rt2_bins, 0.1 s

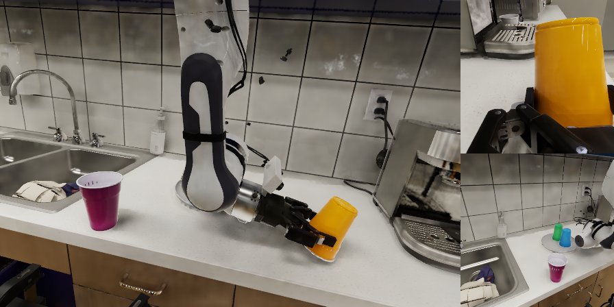R 453 -424 187, 2 -98 -21, -100 -2 1, 76. Camera -15 -265 476, 94 16 -29, 20 -98 9

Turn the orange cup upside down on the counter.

0 128 131 127 133 128 128 0
